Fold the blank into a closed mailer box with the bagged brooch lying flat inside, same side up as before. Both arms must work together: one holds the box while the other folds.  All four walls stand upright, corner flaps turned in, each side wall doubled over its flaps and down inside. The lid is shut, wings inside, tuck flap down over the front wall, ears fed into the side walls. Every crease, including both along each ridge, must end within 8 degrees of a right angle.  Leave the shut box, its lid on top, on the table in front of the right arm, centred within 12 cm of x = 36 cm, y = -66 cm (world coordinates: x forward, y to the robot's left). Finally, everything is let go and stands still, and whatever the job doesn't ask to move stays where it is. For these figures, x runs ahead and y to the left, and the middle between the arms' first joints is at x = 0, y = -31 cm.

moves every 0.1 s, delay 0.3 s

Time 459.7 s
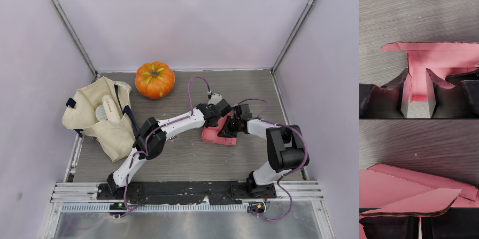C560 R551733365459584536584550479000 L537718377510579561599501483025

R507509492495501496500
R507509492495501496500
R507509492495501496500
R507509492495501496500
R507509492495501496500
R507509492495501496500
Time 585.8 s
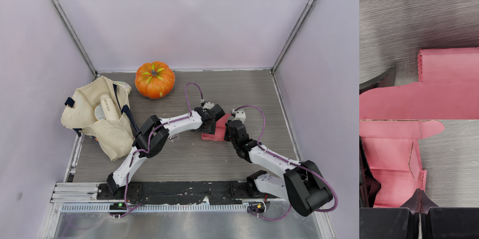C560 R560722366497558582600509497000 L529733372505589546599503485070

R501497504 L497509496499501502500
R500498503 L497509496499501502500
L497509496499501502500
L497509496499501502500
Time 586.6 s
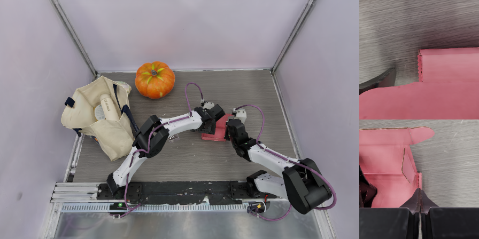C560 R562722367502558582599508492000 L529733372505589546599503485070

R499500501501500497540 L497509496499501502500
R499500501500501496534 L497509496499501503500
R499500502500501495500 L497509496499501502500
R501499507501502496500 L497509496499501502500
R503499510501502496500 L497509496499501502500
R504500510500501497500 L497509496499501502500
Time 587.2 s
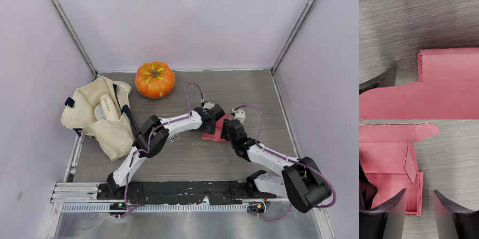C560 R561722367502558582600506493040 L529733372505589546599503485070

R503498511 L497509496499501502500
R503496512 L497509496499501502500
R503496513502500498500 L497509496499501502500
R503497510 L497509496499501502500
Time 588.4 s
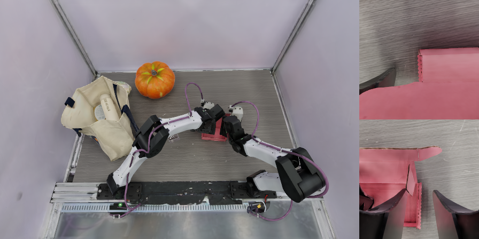C560 R562722372506558581600501491040 L529733372505589546599503485070

R503498501 L497509496499501502500
R503498501 L497509496499501502500
R503498501 L497509496499501502500
R502498500 L497509496499501503500
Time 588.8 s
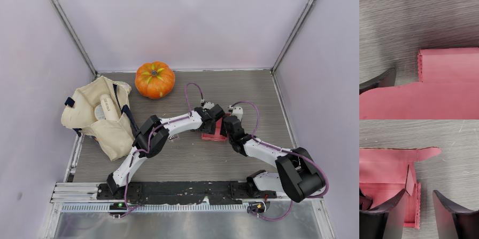C560 R562722372507558581600500492040 L529733372505589546599503485070

L497509496499501502500
L497509496499501502500
R499503498 L497509496499501502500
R499504498 L497509496499501502500
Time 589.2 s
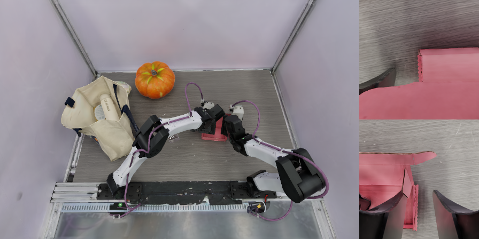C560 R563721372507557582600499492040 L529733372505589546599503485070

R500504498 L497509496499501502500
R500504498 L497509496499501502500
R500504498 L497509496499501502500
R501504498 L497509496499501502500
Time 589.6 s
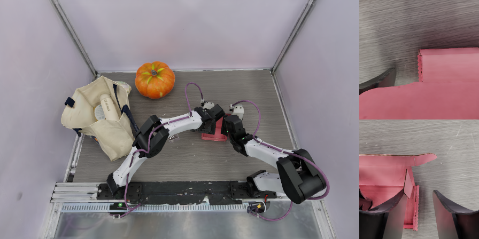C560 R563721372506556582600500492040 L529733372505589546599503485070

R501504498 L497509496499501503500
R501503498 L497509496499501503500
R500503499 L497509496499501502500
L497509496
L497509496499501502500
L497509496499501502500
L497509496499501502500
L497509496499501503500
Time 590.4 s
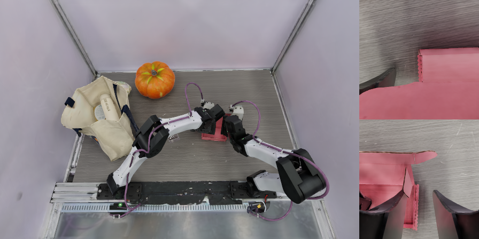C560 R563722372507557582600500492040 L529733372505589546599503485070

R501499500 L497509496499501502500
L497509496499501502500
R502500500 L497509496499501502500
L497509496499501502500
R502499499 L497509496499501502500
R502499499 L497509496499501502500
R501499500 L497509496499501502500
R501498500 L497509496499501502500
R501497500 L497509496499501503500
R501497500 L497509496499501503500
R501498500 L497509496499501502500
R500498500 L497509496499501502500
L497509496499501502500
L497509496499501503500
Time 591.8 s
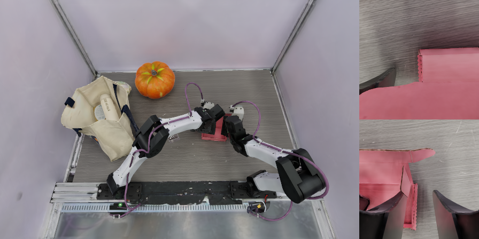C560 R563722372507557582600500492040 L529733372505589546599503485070

L497509496499501502500
R501500500 L497509496
L497509496499501502500
R502500500 L497509496499501502500
L497509496499501502500
L497509496499501503500
L497509496499501502500
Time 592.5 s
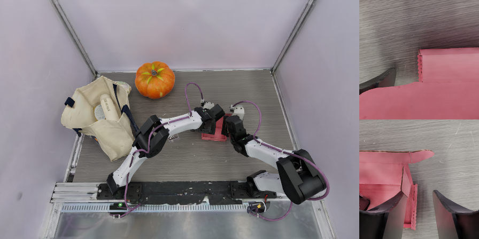C560 R563722372506557582600500492040 L529733372505589546599503485070

L497509496499501502500
L497509496499501502500
L497509496499501502500
L497509496
L497509496499501502500
L497509496499501502500
R499500498 L497509496499501502500
R497500497 L497509496499501502500
R496500490498500500500 L497509496499501502500
R497501484 L497509496499501502500
R500503478496501507500 L497509496499501502500
R505506476495501514500 L497509496499501502500
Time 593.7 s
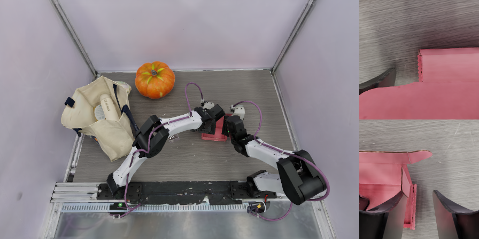C560 R564721372506557582600500492040 L529733372505589546599503485070

R510506481494502521500 L497509496499501502500
R511506486494500525500 L497509496499501502500
R506505490494498527500 L497509496499501503500
R501506490495495527500 L497509496499501502500
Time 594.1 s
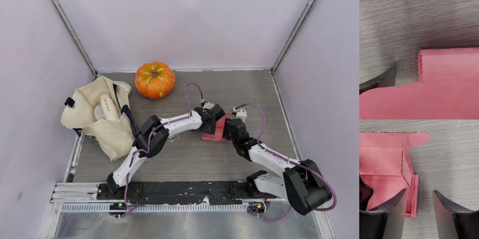C560 R564721367502557582600506493040 L529733372505589546599503485070

R494505491496494521500 L497509496499501502500
R491504494496492521500 L497509496499501502500
R490501498497492522500 L497509496499501502500
R492500501498493521500 L497509496499501503500
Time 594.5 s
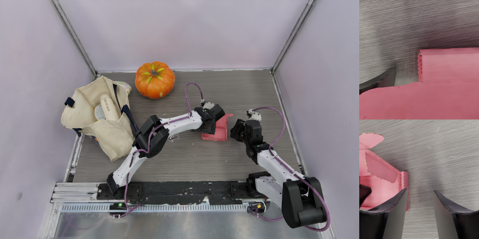C560 R572722365494559580595528487040 L529733372505589546599503485070

R494500503499494522500 L497509496499501503500
R492498504500493523500 L497509496499501502500
R492497504501493522500 L497509496499501503500
R492495504502494517500 L497509496499501502500
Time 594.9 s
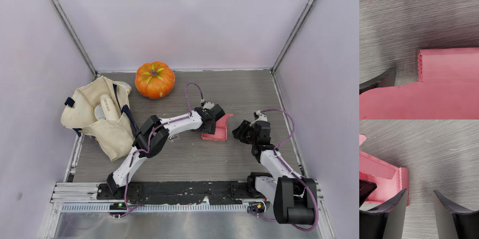C560 R573723364482560578589543487040 L529733372505589546599503485070

R489492503503494511500 L497509496499501502500
R488491503503494507500 L497509496499501502500
R491493502502496505500 L497509496499501502500
R493495502502497504500 L497509496499501502500
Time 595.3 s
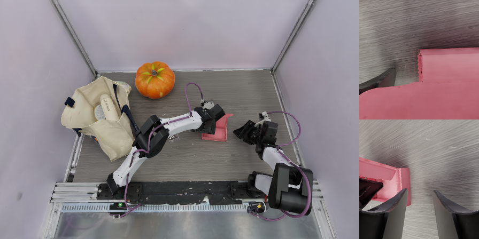C560 R574725364471558576581557487040 L529733372505589546599503485070

R494495503502498503500 L497509496499501503500
R495496503501499503500 L497509496499501502500
R497498502 L497509496499501502500
L497508496499501502500
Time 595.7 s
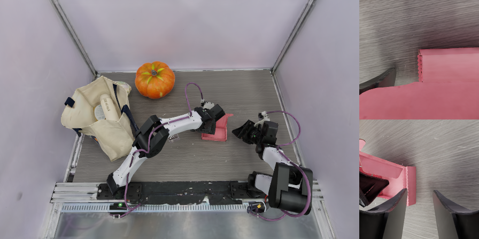C560 R572723364467555576579560491040 L529733372505589546599503485070

L497509496499501503500
L497509496499501503500
L497509496499501502500
L497503497499500502500
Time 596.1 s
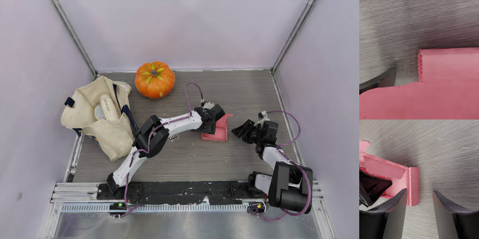C560 R572723364465554576578562491040 L529733372505589546599503485070

L498498497499498501500
L498492497500497501500
L498487498500496500500
L498482498503497500500
L499476499505498500500
L501471501508499499500
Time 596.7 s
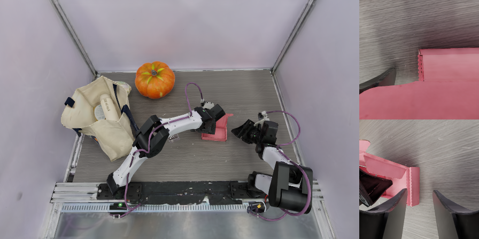C560 R571723364465554576578563491040 L529733371503589545599503487070

L501465501510499499500
L501461498513500499500
L501457496515500498500
L502453493516500496500
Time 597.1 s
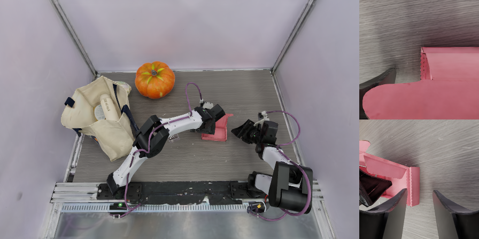C560 R571723364465554576578563491040 L528733371502589545599503489070

L507450492517501493500
L510451494517501491500
L511454497516500489500
L511459500514499489500
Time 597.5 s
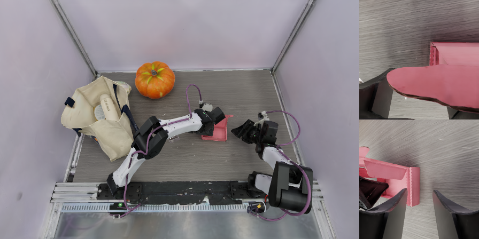C560 R571723365465554576578563491040 L525730368497586551599510489070

L511462500513499489500
L511463498513499489500
L511463497512500489500
L513462498511500489500
